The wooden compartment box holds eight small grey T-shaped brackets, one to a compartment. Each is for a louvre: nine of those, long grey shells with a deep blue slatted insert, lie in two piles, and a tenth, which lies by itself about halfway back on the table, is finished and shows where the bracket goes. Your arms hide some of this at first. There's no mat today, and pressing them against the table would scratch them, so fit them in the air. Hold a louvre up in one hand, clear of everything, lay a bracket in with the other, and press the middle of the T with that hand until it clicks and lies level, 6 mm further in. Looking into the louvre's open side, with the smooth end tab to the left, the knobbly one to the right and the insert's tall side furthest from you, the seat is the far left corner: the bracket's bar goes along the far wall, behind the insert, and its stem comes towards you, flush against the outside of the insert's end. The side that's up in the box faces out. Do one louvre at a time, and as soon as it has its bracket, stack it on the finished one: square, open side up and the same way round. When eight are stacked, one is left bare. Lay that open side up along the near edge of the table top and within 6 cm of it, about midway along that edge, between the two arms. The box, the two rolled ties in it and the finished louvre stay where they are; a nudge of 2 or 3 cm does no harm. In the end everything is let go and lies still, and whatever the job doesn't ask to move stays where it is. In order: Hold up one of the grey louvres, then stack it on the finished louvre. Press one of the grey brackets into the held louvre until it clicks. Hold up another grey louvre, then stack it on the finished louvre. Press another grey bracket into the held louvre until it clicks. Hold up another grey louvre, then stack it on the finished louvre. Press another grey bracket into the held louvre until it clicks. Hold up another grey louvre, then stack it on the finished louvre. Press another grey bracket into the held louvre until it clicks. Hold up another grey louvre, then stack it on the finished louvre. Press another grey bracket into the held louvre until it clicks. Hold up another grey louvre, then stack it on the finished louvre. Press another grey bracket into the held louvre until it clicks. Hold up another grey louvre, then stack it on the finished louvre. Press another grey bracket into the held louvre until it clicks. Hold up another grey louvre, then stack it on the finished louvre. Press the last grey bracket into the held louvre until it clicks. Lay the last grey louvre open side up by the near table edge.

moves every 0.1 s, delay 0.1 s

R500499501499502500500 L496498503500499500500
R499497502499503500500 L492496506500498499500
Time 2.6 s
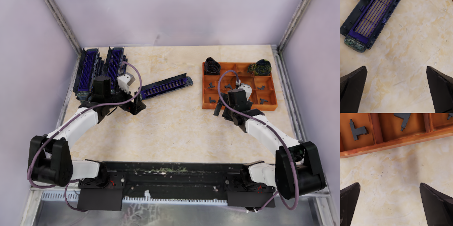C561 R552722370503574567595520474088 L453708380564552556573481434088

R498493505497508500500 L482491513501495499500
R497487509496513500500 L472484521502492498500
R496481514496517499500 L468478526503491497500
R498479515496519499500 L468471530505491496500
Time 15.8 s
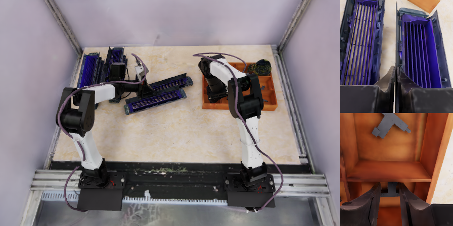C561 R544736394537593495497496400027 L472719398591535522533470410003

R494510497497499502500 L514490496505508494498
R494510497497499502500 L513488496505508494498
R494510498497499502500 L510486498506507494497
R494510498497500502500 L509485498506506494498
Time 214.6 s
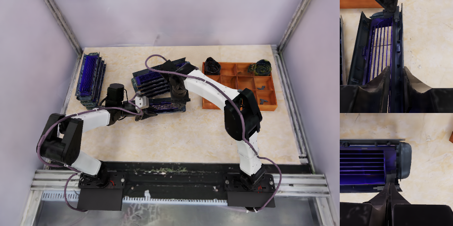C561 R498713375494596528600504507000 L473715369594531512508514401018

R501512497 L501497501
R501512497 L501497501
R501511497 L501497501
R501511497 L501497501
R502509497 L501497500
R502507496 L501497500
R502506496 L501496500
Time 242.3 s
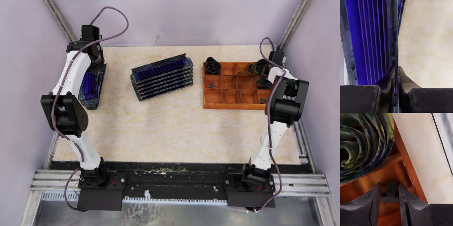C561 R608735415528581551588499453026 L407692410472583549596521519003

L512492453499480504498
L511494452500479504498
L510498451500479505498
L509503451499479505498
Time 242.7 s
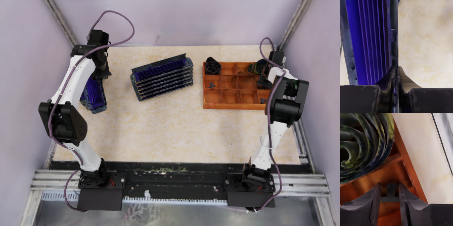C561 R608735415528581551588499453026 L414690397466583544592521532003

L508506452499479505498
L508509452499479506498
L508512452500479506498
L508514452500479507498
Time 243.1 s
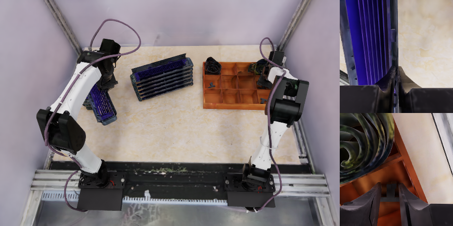C561 R608735415528581551588499453026 L421691383460584537587521545003

L505514457500480507498
L504516460500479507498
L504519461500478508498
L500515468500482508498
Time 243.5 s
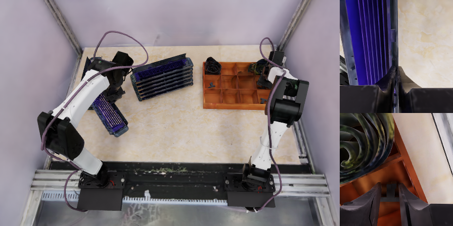C561 R608735415528581551588499453026 L428695371456584530579521558003

L502518470500481508498
L503521472500479508498
L506530474499476509498
L509537477497475510498
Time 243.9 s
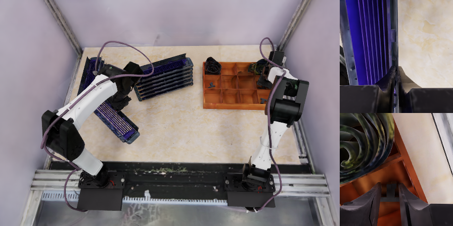C561 R608735415528581551588499453026 L433700364452585524568518570003

L509545484496474510498
L509548487496474509498
L505540488496478507498
L503540489497482506498
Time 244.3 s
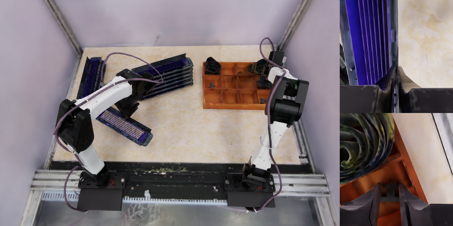C561 R608735415528581551588499453026 L440713362445583510548521585003

L501539490497486506498
L500537490496489506498
L497536490495493506498
L495531490495496506498
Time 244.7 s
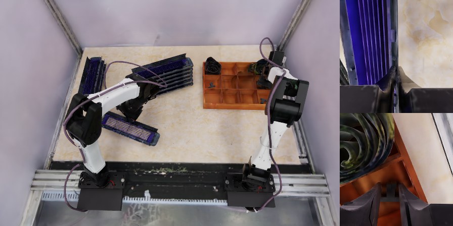C561 R608735415528581551588499453026 L442722362445583505537520591003

L492527489495498506498
L492524489495499507498
L491521489494499507498
L491519488494499507498
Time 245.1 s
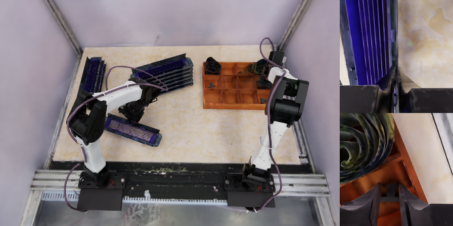C561 R608735415528581551588499453026 L443727362445584505536518592003

L490518487493500507498
L489518486493500507498
L488518486493500508498
L488517486493500508498
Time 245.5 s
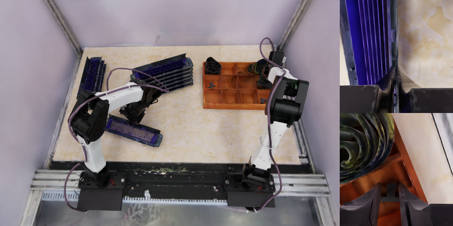C561 R608735415528581551588499453026 L443730362446584505535518592003

L488514486493500508498
L488510486493501508498
L488508486493501508498
L487508485493501508498
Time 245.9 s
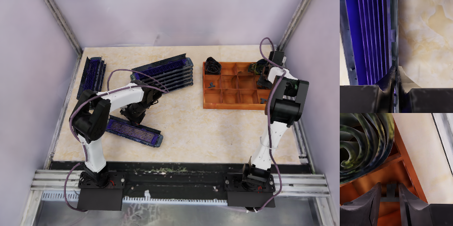C561 R608735415528581551588499453026 L443732362446584505535518592003

L488507486493501508498
L490503489495501506498
L493498494497500504498
L494496497499500503498
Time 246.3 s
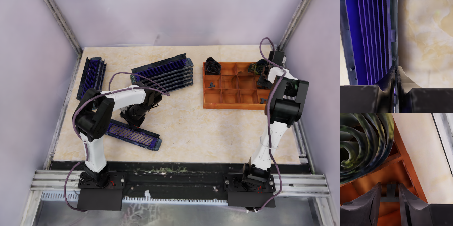C561 R608735415528581551588499453026 L442734359442582500534524591003

L495497499
L497497501
L498498501
hold
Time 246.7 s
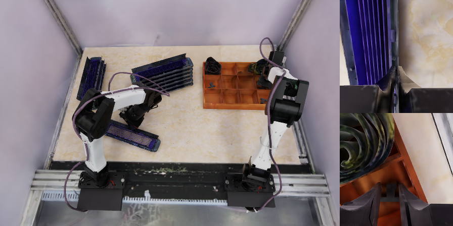C561 R608735415528581551588499453026 L441734359440580499534526590003

hold
hold
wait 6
L501497501500500500514
L501495501500500500507
